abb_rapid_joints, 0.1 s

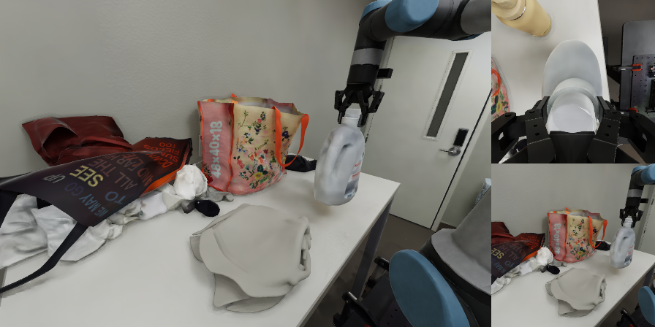R joints -218 -100 94 -85 -90 55, 410 -152 360, 1 0 -100, -100 6 -1, 54. Camera 116 493 400, 74 -59 -31, -60 -80 7
MoveAbsJ [-218.2,-100.1,94.5,-84.7,-90.0,55.5], vmax, fine, tool0;
g_MoveTo 53.8;

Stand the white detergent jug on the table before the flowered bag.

MoveAbsJ [-224.6,-99.9,99.9,-90.2,-90.0,49.0], vmax, fine, tool0;
g_MoveTo 15.0;
